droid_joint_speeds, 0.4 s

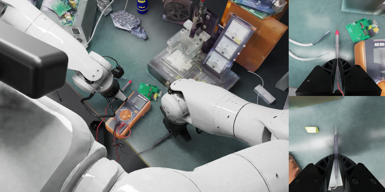R joints -13 -51 -33 -101 164 -5 -53, 305 -130 22, -2 1 -100, -43 -90 0, 10. L joints 11 -53 38 -109 -130 -1 51, 338 120 24, 29 -3 -96, -13 -99 -1, 10. Camera -3 -201 860, 41 24 -88, 50 -86 0

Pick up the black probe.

[-0.10, 0.04, 0.11, 0.02, -0.06, 0.02, -0.06, 1.00, 0.09, 0.01, -0.07, 0.04, 0.06, 0.03, 0.02, 1.00]
